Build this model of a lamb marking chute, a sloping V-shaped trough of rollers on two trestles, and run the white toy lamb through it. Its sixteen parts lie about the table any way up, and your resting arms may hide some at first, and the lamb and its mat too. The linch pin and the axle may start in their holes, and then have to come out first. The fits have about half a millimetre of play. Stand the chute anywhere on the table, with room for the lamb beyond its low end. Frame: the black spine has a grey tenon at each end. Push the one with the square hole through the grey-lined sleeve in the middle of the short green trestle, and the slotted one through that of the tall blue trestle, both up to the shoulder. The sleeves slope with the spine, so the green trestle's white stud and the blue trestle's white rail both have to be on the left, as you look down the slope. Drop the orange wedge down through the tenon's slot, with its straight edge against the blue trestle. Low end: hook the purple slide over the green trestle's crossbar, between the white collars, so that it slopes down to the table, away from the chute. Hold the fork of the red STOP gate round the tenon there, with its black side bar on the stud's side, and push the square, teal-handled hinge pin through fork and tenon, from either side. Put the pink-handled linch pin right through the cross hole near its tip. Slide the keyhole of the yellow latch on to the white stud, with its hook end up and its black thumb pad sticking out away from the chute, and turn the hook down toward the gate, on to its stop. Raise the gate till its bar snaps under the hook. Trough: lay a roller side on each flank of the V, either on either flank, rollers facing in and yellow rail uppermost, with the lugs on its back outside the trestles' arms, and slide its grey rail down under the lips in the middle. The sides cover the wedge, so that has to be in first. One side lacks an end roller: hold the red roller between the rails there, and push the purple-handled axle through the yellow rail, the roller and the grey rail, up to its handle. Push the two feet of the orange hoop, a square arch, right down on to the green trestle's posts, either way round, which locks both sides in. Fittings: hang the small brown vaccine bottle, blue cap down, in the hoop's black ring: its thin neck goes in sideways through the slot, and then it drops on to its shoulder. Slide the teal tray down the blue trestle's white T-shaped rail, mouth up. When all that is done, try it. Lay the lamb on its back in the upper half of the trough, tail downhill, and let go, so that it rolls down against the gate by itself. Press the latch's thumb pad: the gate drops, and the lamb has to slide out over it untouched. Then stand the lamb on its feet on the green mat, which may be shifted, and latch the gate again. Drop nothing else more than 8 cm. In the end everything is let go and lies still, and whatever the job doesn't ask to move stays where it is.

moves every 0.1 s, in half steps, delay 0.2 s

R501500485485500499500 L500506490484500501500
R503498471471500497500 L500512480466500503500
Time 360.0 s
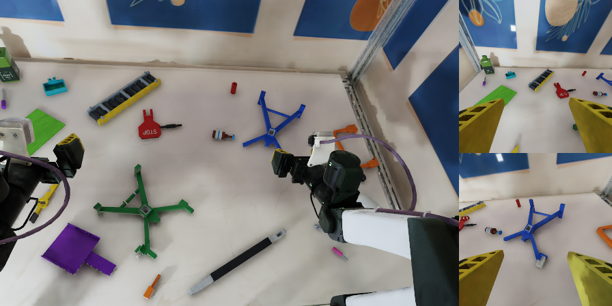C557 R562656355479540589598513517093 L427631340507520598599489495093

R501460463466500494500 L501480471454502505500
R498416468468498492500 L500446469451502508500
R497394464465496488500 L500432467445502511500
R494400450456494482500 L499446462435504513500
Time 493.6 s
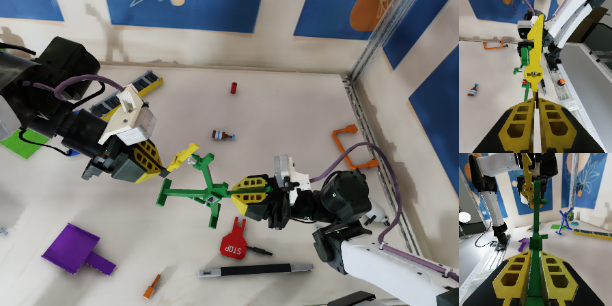C557 R517626309401498510510515598010 L487609310584552482490483402003

L507510515
L511514512
L508514511
L505516507
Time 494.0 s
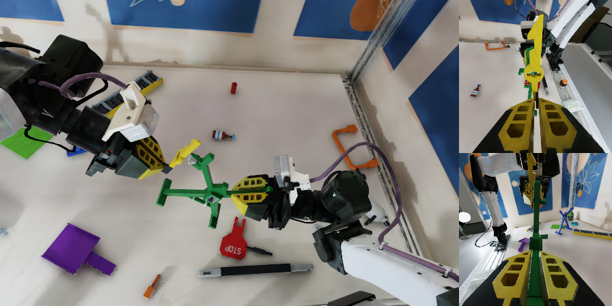C557 R517626309401498510510515598010 L488609312584551484490485402003

L499518506
L497518507
L497518505
L497518505
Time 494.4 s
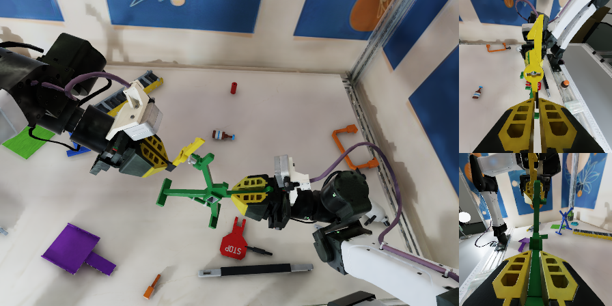C557 R517626309401498510510515598010 L489609312585551484490486402003

L496518503
L496514503
L498508502
L498504502
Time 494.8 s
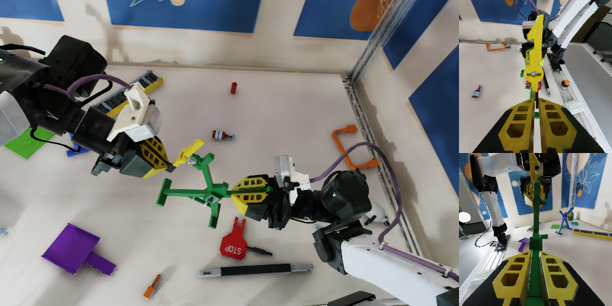C557 R517626309401498510510515598010 L489611313584552484491485402003

hold
hold
hold
hold
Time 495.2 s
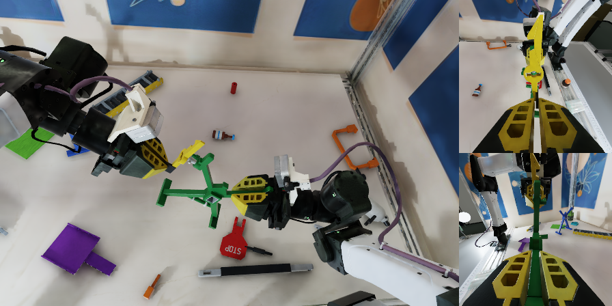C557 R517626309401499510510515598010 L489611313584553485491486401003

hold
L502500500
L504500501500500498497
L506500501
L506502501497502496497
L506502501
L506504501
L506500499502504498497
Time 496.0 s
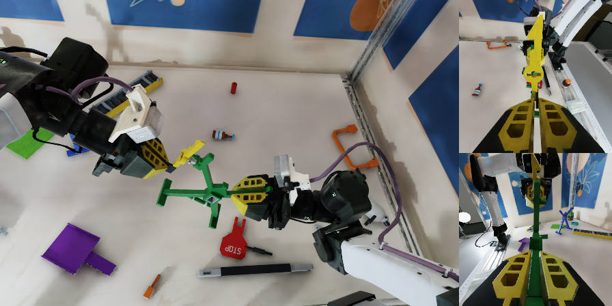C557 R517626309401499510510515598010 L489612313584553485491485402003

L506496499506506497497
L507494497506504497497
L507492495504504497497
L507492493502502498497
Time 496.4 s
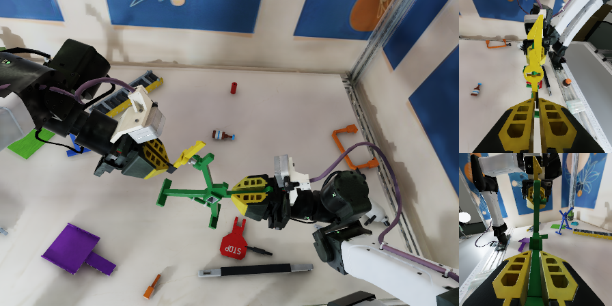C557 R517626309401499510510515598010 L489613313584553484491485402003

L505492493500500498497
L503494493496498499497
L503494493494498499497
L503492495
